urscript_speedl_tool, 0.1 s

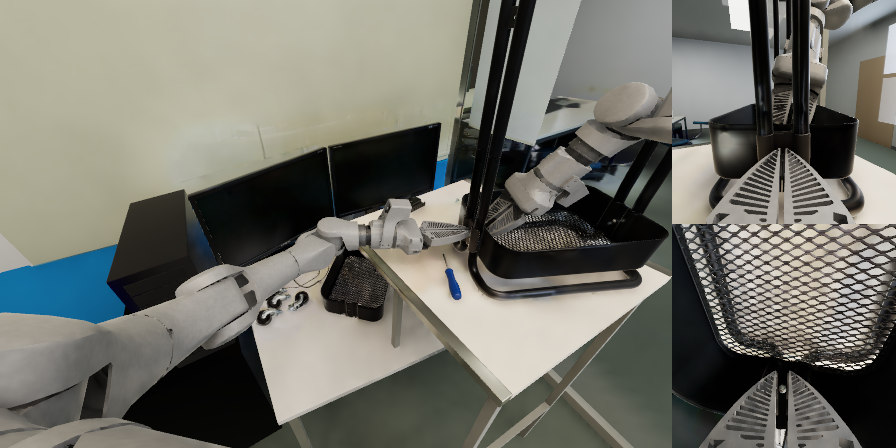R 329 444 545, -48 85 19, 1 22 -97, 12. L 282 442 546, 100 7 2, 2 1 -100, 3. Base. Head 13 36. Camera 547, -5 58 81, 100 9 0

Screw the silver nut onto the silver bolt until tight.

speedl(in_tool([0.012, 0.006, 0.017, 0.29, 0.01, -0.17]), a=5) # right
rq_move(208) # right
speedl(in_tool([0.000, 0.000, 0.000, 0.00, 0.00, 0.00]), a=5) # left
rq_move(248) # left
set_base([0.000, 0.000, 0.00])
set_head([0.00, 0.00])
